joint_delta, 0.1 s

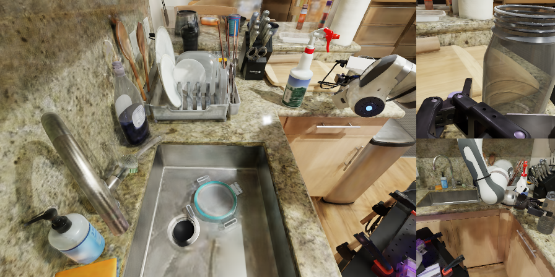R joints -8 21 -13 -131 -130 124 -20, 563 -361 279, 47 -87 -17, -88 -48 0, 88. Camera 281 604 673, 58 -43 -69, -58 -81 1

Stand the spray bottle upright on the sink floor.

R531397518408573488473500
